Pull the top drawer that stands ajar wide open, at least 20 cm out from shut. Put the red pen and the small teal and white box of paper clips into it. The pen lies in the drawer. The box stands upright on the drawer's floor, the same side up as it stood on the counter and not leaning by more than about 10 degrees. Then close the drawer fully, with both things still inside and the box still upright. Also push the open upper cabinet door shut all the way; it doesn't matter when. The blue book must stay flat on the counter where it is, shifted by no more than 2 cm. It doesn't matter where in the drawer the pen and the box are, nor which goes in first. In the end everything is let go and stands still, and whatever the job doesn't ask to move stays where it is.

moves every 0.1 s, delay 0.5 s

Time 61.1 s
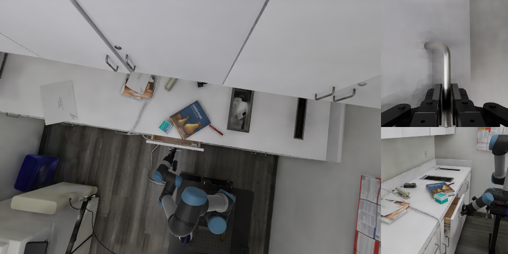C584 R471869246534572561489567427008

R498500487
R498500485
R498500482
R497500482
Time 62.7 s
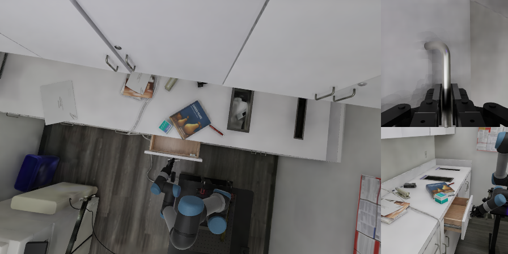C584 R468869225534572561489567427008

R498500482
R498500482
R498500482
R498500482
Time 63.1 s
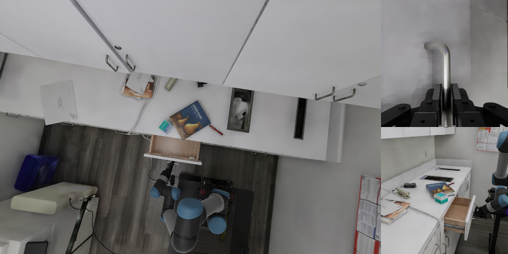C584 R467869218534572561489567427008

R498500482
R499500485
R499500488
R499500490
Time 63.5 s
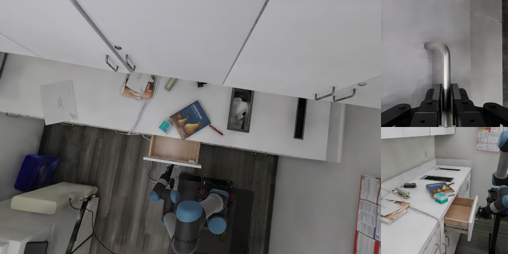C584 R466869213534572561489567427008

R500500493499500500515
R500500496499500500515
R501500498499500500515
R500499498500500500506
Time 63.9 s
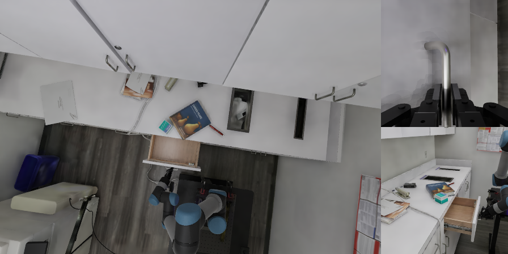C584 R465869208534572561489567427008

hold
hold
hold
hold
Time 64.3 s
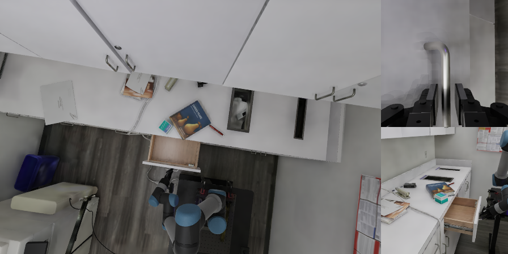C584 R465869206534572561489567427020

hold
hold
hold
R498496497
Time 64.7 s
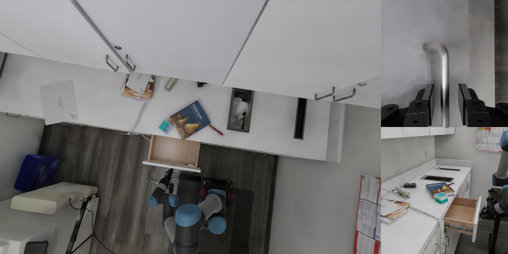C584 R465869206534572561489567427023

R497492493
R495488490
R494488490
R493488490
R495487492500500500540
R496485495500500500540
R497484497500500501540
R496483497500500501540
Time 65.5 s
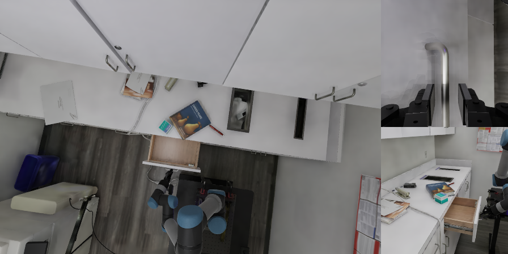C584 R464866203534572561489567427023

R497489497500500501538
R498495499500500500527
R499500500500500500515
hold
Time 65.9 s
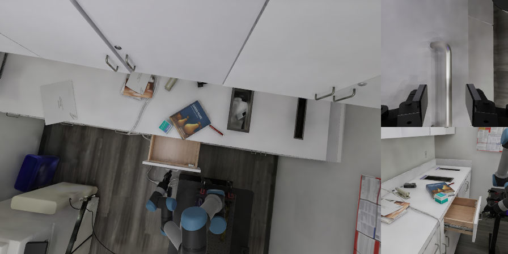C584 R463861201534572561489567427042

hold
hold
R499497500499499499500
R496488500495496498500
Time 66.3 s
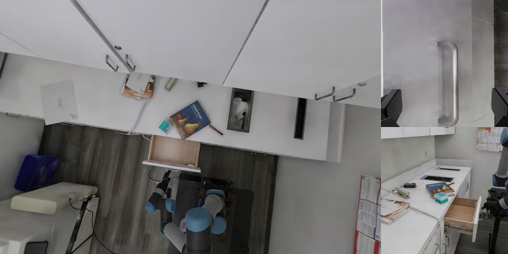C584 R462858200533572561489567427083

R492475501490493497500
R489463502486490496500
R489455503485488496500
R491451503485486496500
R494452503486486498500
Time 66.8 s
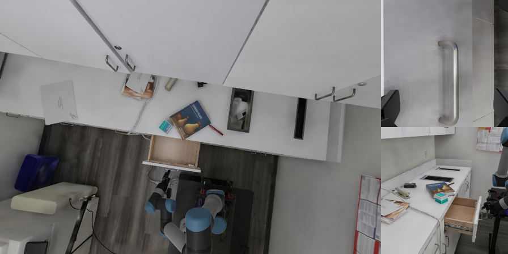C584 R461857200533572560490566426085

R496459503489488499500
R498472502493492500500
R499487502497496500500
R500496501
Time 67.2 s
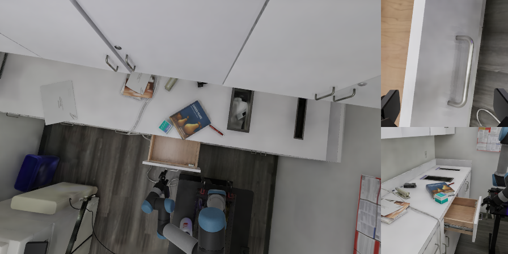C584 R458844200530580552503553415085

hold
hold
hold
R500499501
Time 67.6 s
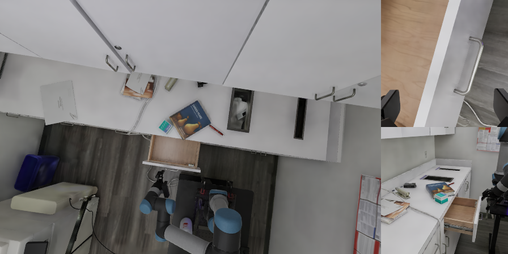C584 R457831201525586545516542411085

R498498504498499499500
R495497508496498498500
R491496513494496496500
R489496518492495496500
R487495523490493496500
R486494528489492496500
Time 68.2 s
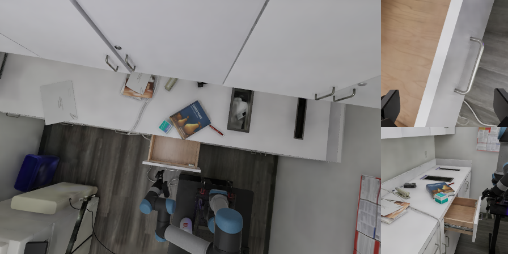C584 R456830202524586544517541411085

R485493533488491496500
R485493538487490497500
R487493543486489498500
R488493548486487499500
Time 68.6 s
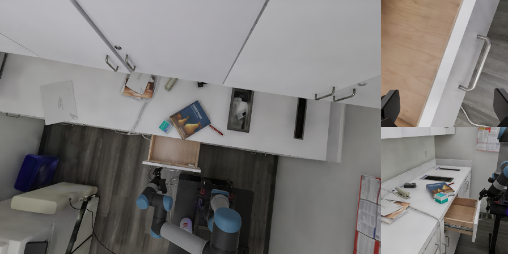C584 R453828208525589537524532408085

R491493553487487500500
R494493557487486501500
R498493559487486502500
R501493560488485504500
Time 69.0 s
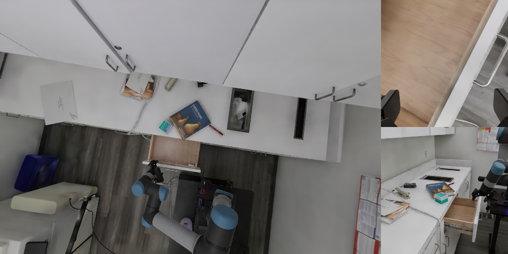C584 R447825221524593526536516408085

R505494561490486505500
R509494561491486505500
R512495559492486505500
R514496555493486506500
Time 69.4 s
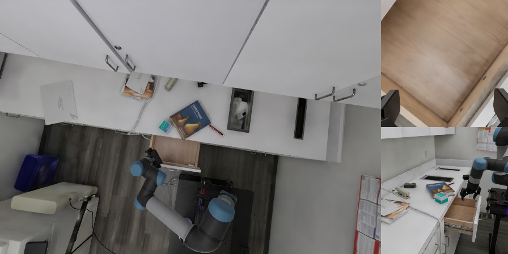C584 R444821241519597514552502415085

R516497551495488506500
R517498546496489505500
R516498540497491505500
R514499532498492504500
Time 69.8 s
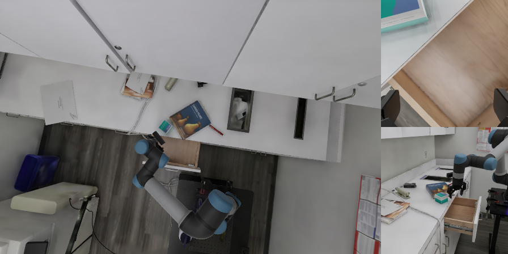C584 R446818261512599506565497424085

R511500523498495503500
R507502514499497501500
R503503506
R501503501
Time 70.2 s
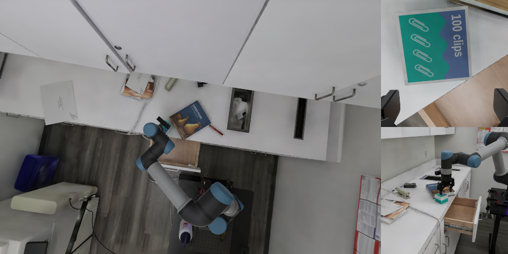C584 R452816279504600502576498435085

R501503500
R501503500
R500503500
R500503500
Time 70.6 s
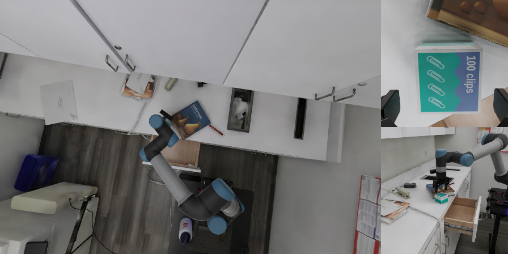C584 R456815287500600500580500440085

R500502500
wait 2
R501512501
R503532501
R504540501
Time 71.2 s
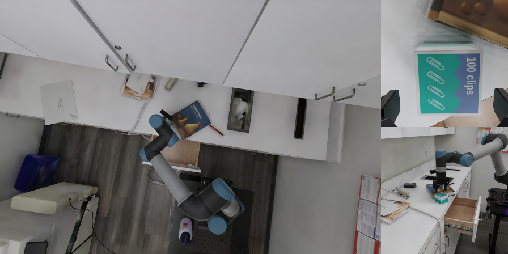C584 R456816287500600500580500440085

R503526500
R501508500
R501500500
hold
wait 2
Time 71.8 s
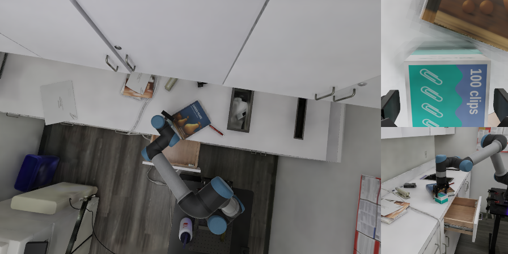C584 R457826287500600500580500440085

hold
R500500500500500500460
R500500500500500500460
R500500500500500500460
R500500500500500500460
R500500500500500500460
R500500500500500500460
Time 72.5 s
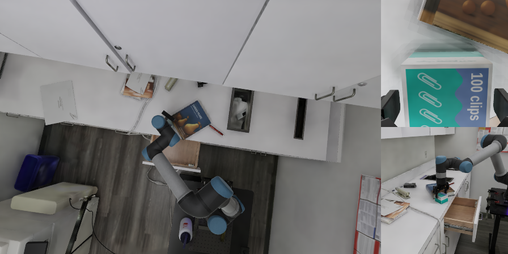C584 R457826287500600500580500440084

R500500500500500500460
hold
hold
hold
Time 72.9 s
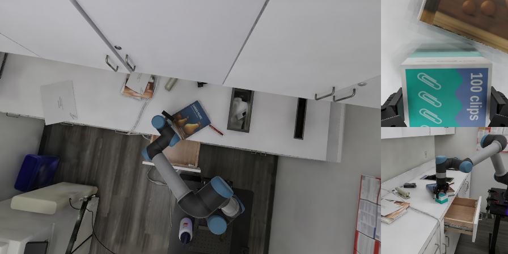C584 R457826287500600500580500440067

hold
R500494500
R500488500
R500487500
R500486501
R499484501
R499486501
R499490501
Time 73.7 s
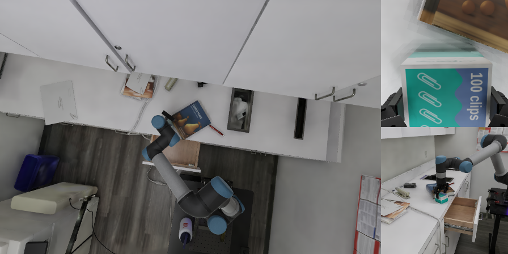C584 R457826287500600500580499440068

R499494501
R499495501
R499495501
R499495501
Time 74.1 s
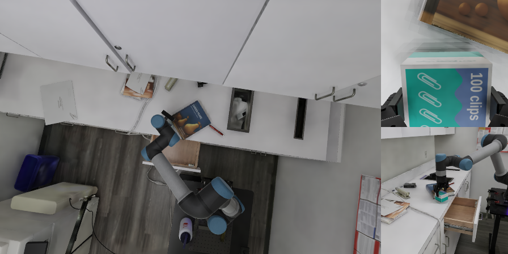C584 R457822287501600499580499440068

R499496501
R499498500
hold
hold
hold
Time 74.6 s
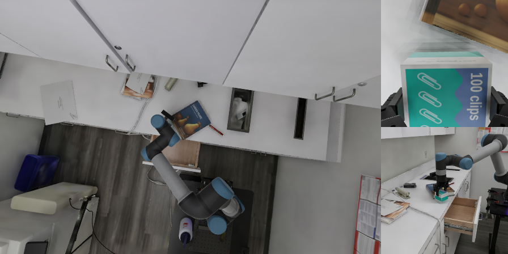C584 R457821287501600500580499440068

hold
R499500499
R497500495500504500490
R495501490500508500490
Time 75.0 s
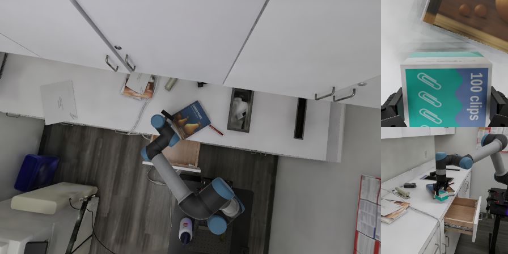C584 R457820287500600500580500440068

R493502484500513500490
R491503479500516500490
R489503475500519500490
R488503471500522500490
R488503469500524500490
R489504466500525500490
R490505466500526500490
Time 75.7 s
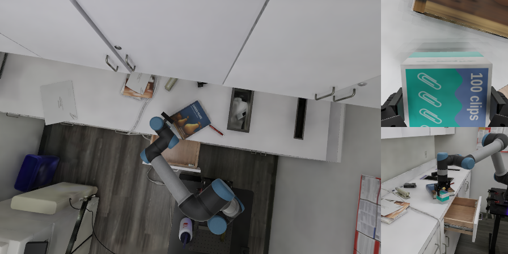C584 R455820283500600500573500431068

R491505465500526500490
R492505465500526500490
R493505466500525500490
R494505468500524500490
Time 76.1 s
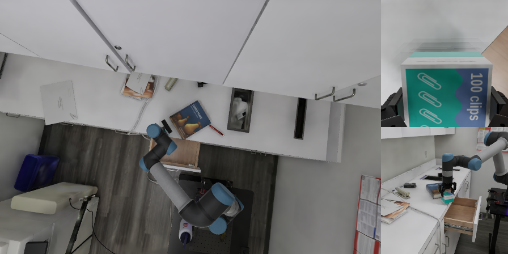C584 R450821272500600500547500412068

R496505472500521500490
R497505475500518500490
R498504480500515500490
R499503484500512500490
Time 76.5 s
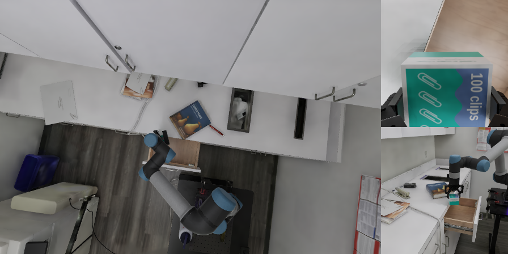C584 R447823259500600500516500401068

R500502490500507500490
R500502495500503500490
hold
hold
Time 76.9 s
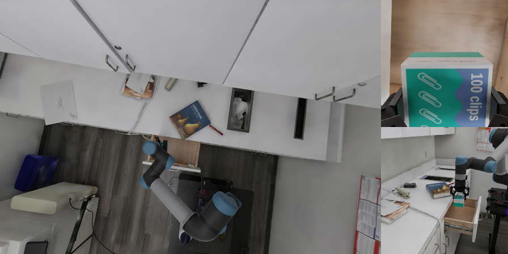C584 R446824250500600500492500400068

hold
hold
hold
hold
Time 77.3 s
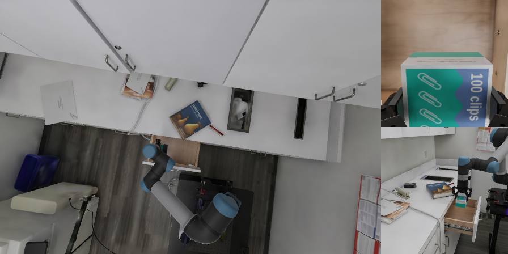C584 R445825247500600501485500401068

R499512501
R497540503
R496574503
R499594501
R503591498
R505565497
R504532498
R502510499
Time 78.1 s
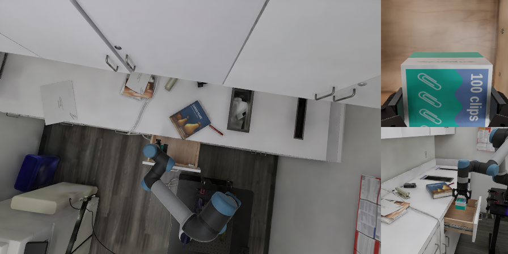C584 R445833248499600501485501401068

R501503499
R501502500
R501502500
hold
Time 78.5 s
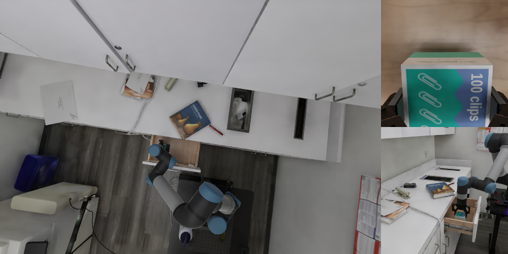C584 R445860248499600501485501401068

hold
hold
hold
R500504500
